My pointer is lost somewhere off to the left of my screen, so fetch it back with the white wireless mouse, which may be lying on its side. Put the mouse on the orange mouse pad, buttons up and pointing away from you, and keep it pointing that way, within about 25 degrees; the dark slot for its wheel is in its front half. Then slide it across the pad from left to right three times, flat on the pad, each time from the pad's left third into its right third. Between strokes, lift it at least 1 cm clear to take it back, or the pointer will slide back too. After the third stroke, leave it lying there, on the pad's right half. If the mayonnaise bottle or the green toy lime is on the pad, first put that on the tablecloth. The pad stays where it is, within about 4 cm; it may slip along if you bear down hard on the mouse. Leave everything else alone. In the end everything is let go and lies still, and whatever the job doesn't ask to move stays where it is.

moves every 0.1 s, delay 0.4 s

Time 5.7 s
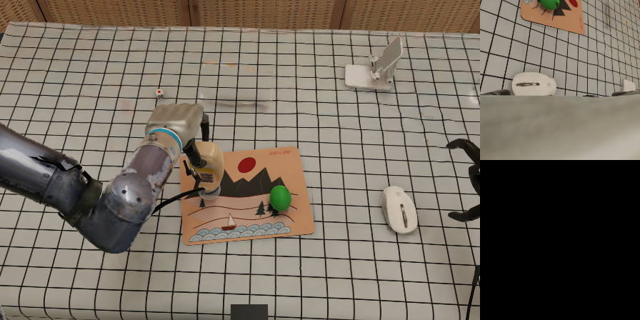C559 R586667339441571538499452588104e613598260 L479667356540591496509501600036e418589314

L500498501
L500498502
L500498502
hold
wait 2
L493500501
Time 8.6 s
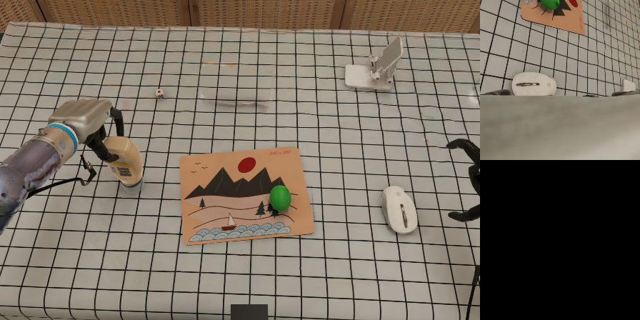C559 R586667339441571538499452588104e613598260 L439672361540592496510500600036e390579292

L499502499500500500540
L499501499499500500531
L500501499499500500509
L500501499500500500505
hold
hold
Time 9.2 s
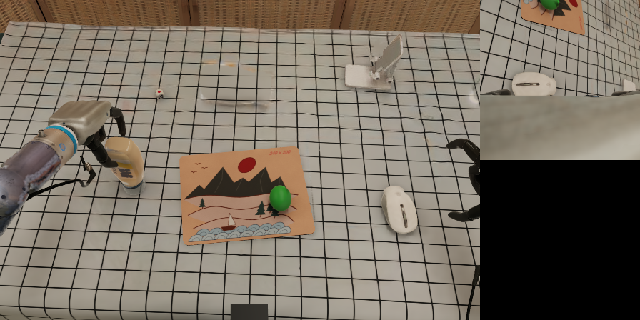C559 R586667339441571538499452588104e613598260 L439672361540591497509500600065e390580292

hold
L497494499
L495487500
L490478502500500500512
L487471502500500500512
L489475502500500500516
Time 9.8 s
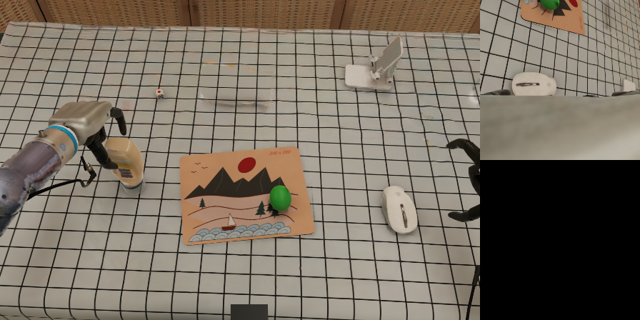C559 R586667339441571538499452588104e613598260 L439672361540591496510500600068e390579292

L492482501500500500513
L497491500500500500507
L498496500
hold
hold
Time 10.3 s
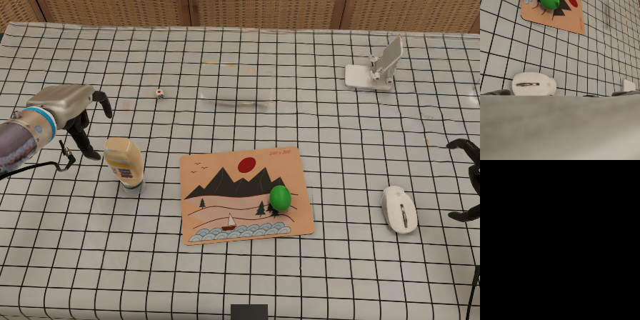C559 R586667339441571538499452588104e613598260 L434662362540591496509500600082e389569288

hold
R493502501500497498500 L494500497503499500500
R486504502500494495500 L487501494506498500500
R475507503499489492500 L477504488510496499505
R469509504498487491500 L471504484514495499505
R478505503499491494500 L479504488509496500500
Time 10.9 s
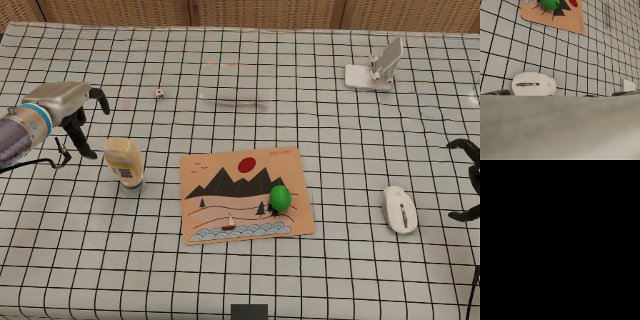C559 R586667339441571538499452588104e613598260 L433660361540591496509500600087e389566287

R478505502499491494500 L479503489509496500505
R472508503499488491500 L473501487514496500505
R476505502499490494500 L476504487509496501500
R477506502499490494500 L479504487509497501506
R473508503499488491500 L474502486514496499505
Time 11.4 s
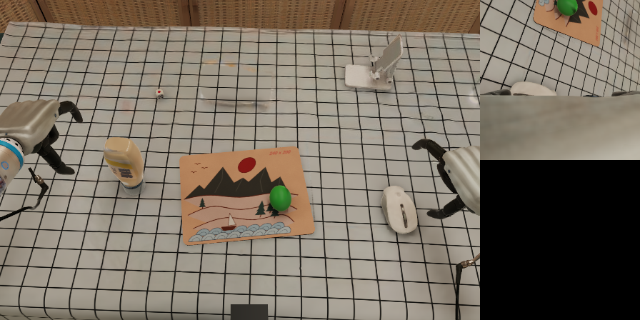C559 R574670341446579527478455587104e612597266 L422661356542590515502482598089e381578272

R477505503499490493500 L477505487509496501500
R477506502499490493500 L479504487509497501505
R472508503499488491500 L474502486513496500505
R477505502499491494500 L479506487509496501500
R477506502499490493500 L489502492507498500506
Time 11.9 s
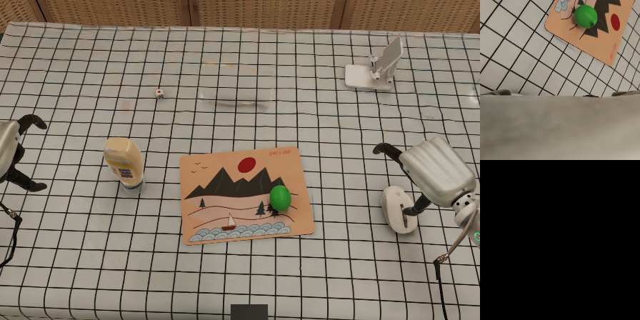C559 R563674343453586517457461582104e610595273 L410662351542584535495464593093e379589257

R471509504499487490500 L488501493507498500506
R478504503499491494500 L490502494504498501500
R478505503499491494500 L499501498
R471509504499487490500
R478505503499491494500
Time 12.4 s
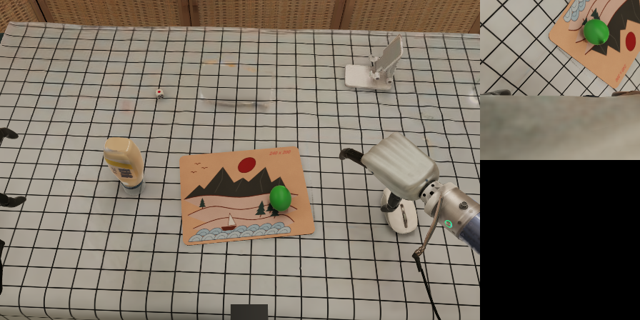C559 R550677345464593506436471571104e606593282 L399663345539576552489448585097e381599249

R478505503499491494500
R472508504499488490500
R478504503500491494500
R478505503500491494500
R475509504501488491500
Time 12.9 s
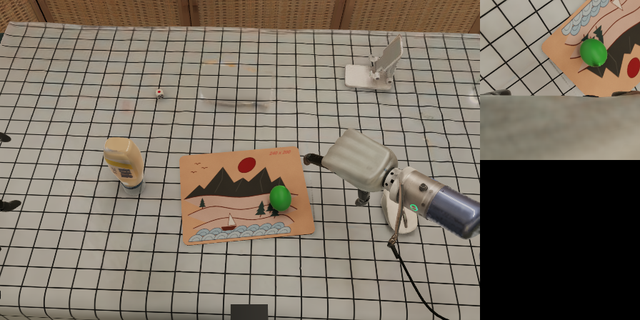C559 R538680347474597500423480560104e601590291 L398664344539575554488446583097e382601248

R477506502501490494500
R483506502502493496500
R484508502502493496500
R484507501502493496500
R487506501502494496500
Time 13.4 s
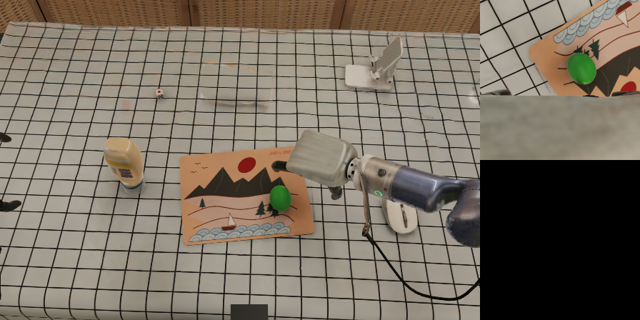C559 R525684349490599495410493543104e591587300 L398664344539575554488446583097e382601248

R490505500502495497500
R493505500501496498500
R496506500501497498500
R496507500
R496507500501498499500
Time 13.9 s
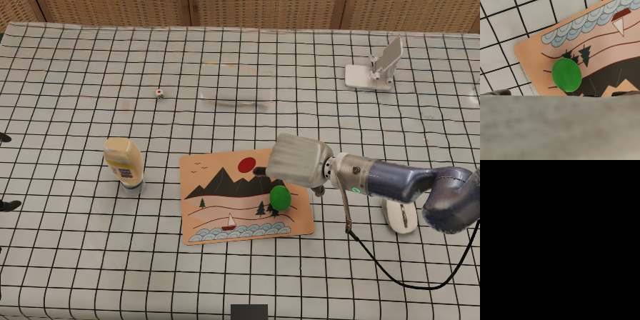C559 R518687350497600498406498533104e586589305 L398664344539575554488446583097e382601248

R496506500
R497504500500499499500
R498502500
hold
hold
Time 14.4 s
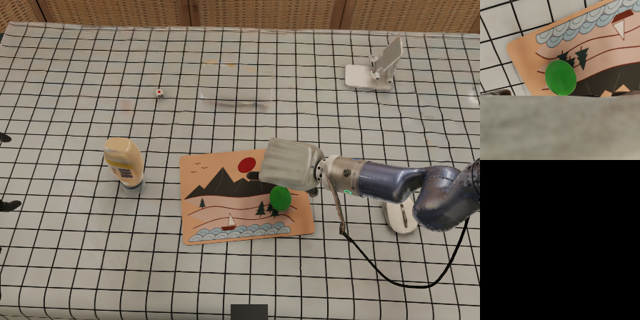C559 R516689350499600500404499529104e583591306 L398664344539575554488446583097e382601248

hold
R500505499
R501509499
R501517498500500500495
R501522498500500500495
R500521497500499500491
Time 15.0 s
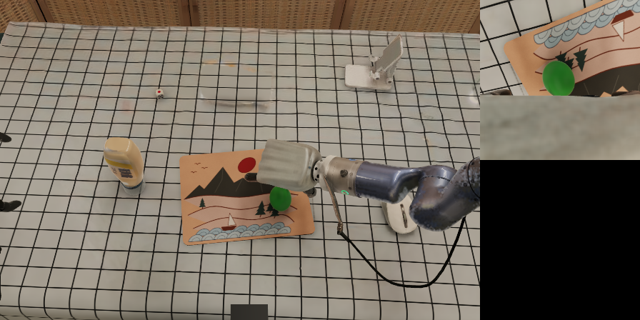C559 R515690351500600500404500528104e582591306 L398664344539575554488446583097e382601248

R500517498500499500491
R500512499500500500491
R500508499500500500491
R500503499500500500491
R500501499500500500491
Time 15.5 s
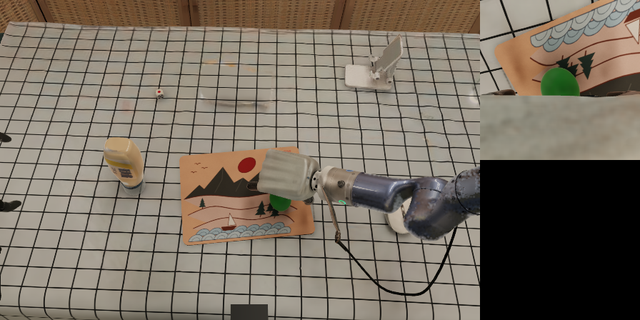C559 R516699350500600500404500528094e580599306 L398664344539575554488446583098e382601248

R500500499500500500491
R500500499500500500491
R500500500500500500491
R500500500500500500491
R500500500500500500491
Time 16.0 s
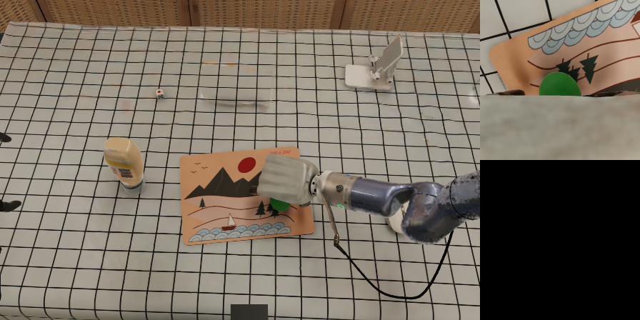C559 R516702350500600500404500528074e579602305 L398664344539575554488446583098e382601248

R500500500500500500491
R500500500500500500491
R500500500500500500491
R500500500500500500491
R500500500500500500491
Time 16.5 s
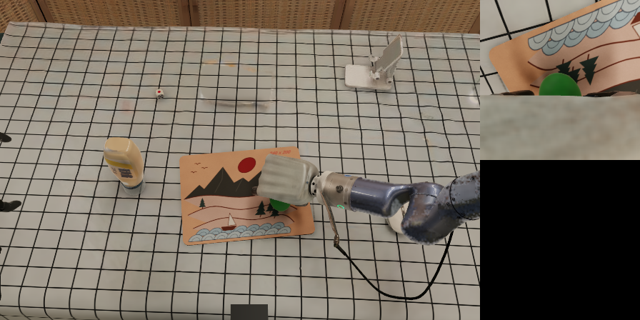C559 R516702350500600500404500528053e579602305 L398664344539575554488446583098e382601248

R500500500500500500491
R500500500500500500495
R500500500500500500495
R500495500500500500495
R500490500500500500505
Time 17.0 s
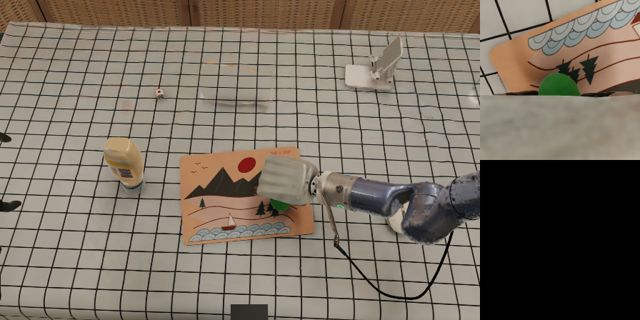C559 R516702350500600500404500528042e579602305 L398664344539575554488446583098e382601248

R500482502
R500476502
R500479502
R500485501
R500492500
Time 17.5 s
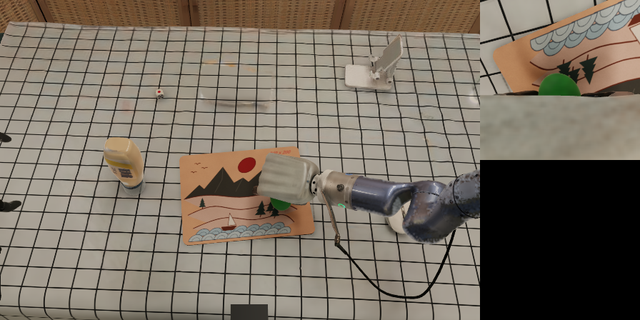C559 R516699349500600499404501528042e580599305 L398664344539575554488446583098e382601248

R500497501
hold
hold
R506500506500504500500
R512500511500508500500
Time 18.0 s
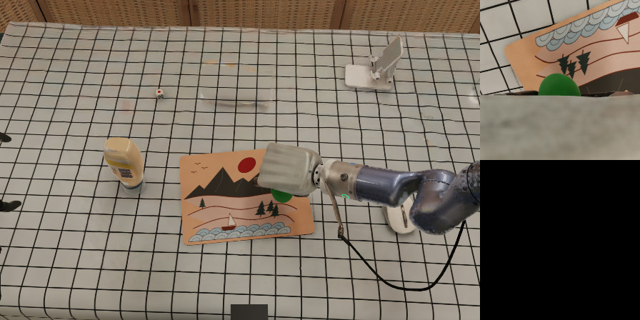C559 R516692350500600500404500528042e583593306 L398664344539575554488446583098e382601248

R520501517500513501500
R525501521500517501500
R518501514499512500500
R517501514499512501500
R522501520500515500500
R518502514499512501500
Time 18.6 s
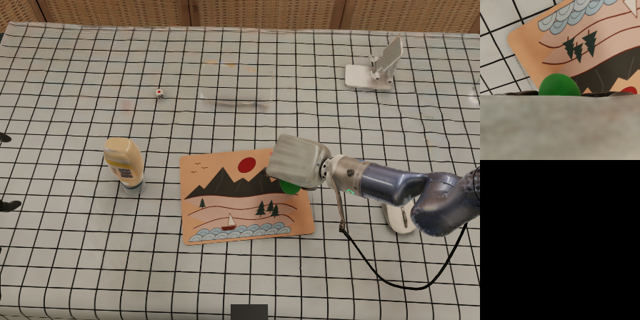C559 R522692355500600501409500541042e585594304 L398664344539575554488446583098e382601248

R517501514499512501500
R522502519500516500500
R516501515500512501500
R516502514499512502500
R523502520500516501500
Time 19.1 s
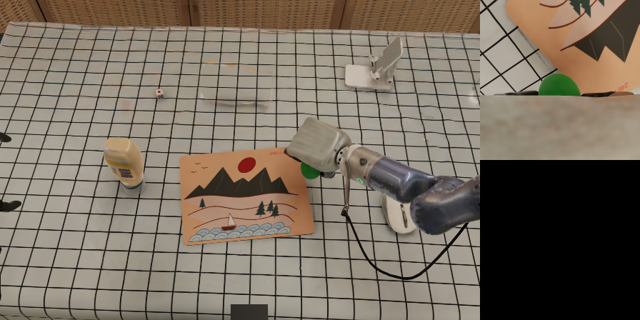C559 R532692363501600500420500560042e588596302 L398664344539575554488446583098e382601248

R518501516500512500500
R515506514500511501500
R519511519500514500500
R514508513500510500500
R504511506500505501500
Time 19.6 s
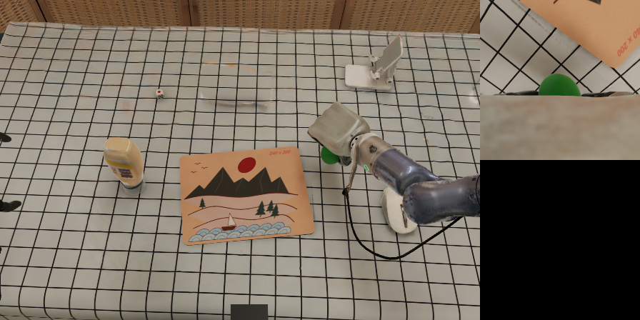C559 R543693372500600500437500578042e587598301 L398664344538575554488446583098e382601248

R503519504500504500500
R502517502
R499510499
R500504499
hold
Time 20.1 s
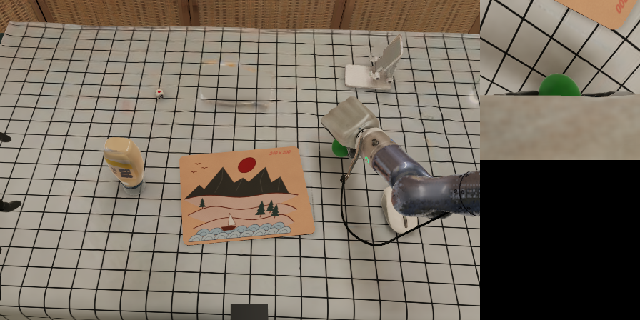C559 R550698378500600500451500587042e584602302 L398664344538575554488446583098e382601248

R501501500500500500536
R501500500500500500536
R500500499500500500518
R500500499500500500505
hold
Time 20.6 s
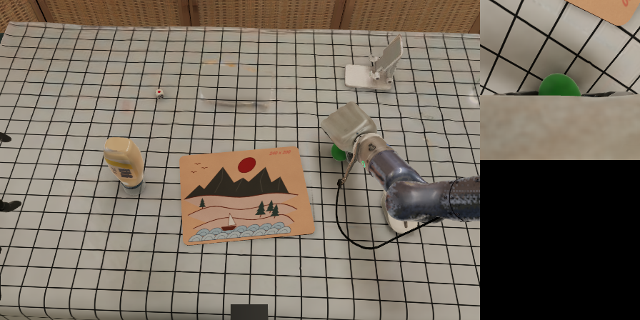C559 R550702378500600500452500588047e582606302 L398664344538575554488446583098e382601248

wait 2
R500494500
R500488501
R500477502
R500470501
R501474502
